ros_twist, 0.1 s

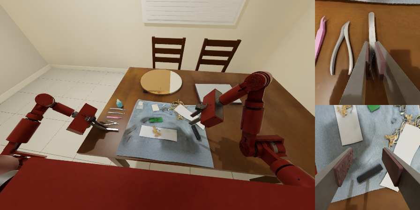R 447 -150 140, 11 40 -91, 97 -26 0, 44. L 412 359 18, 0 -70 -71, -100 0 0, 8. Base. Head 6 49. Camera 112 5 616, 66 6 -75, 9 -100 0

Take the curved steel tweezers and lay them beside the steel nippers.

right_twist: {linear: {x: 0.000, y: 0.000, z: 0.000}, angular: {x: 0.00, y: 0.00, z: 0.00}}
right_gripper: {position: 0.044}
left_twist: {linear: {x: 0.000, y: 0.000, z: 0.000}, angular: {x: 0.00, y: 0.00, z: 0.00}}
left_gripper: {position: 0.023}
cmd_vel: {linear: {x: 0.000, y: 0.000}, angular: {z: 0.00}}
head: {pan: 0.00, tilt: 0.00}
